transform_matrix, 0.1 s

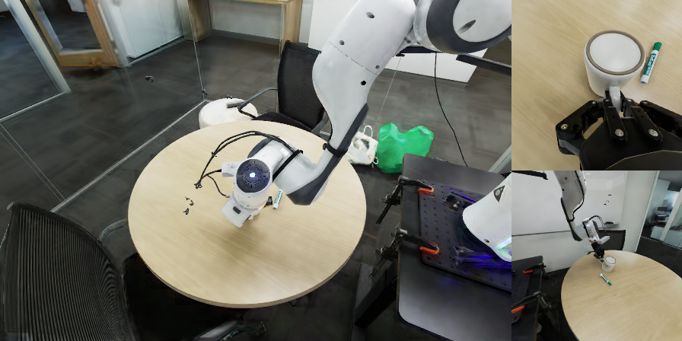R 631 99 82, 23 -40 -89, -88 -48 -1, 18. Camera 404 554 741, 29 -66 -70, -92 -40 -1
matrix: 0.423 -0.877 0.230 0.631 -0.781 -0.481 -0.398 0.099 0.460 -0.012 -0.888 0.082; gripper: 0.018

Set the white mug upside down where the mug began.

matrix: 0.416 -0.883 0.218 0.628 -0.781 -0.470 -0.412 0.103 0.466 0.001 -0.885 0.056; gripper: 0.000
